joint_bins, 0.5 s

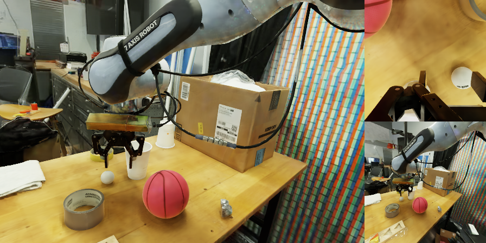R joints 3 23 6 -104 -6 127 47, 641 98 80, 1 -1 -100, 57 82 0, 59. Camera 122 364 407, 69 -66 -30, -67 -74 10

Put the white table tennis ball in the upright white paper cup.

139 144 118 152 134 119 201 178
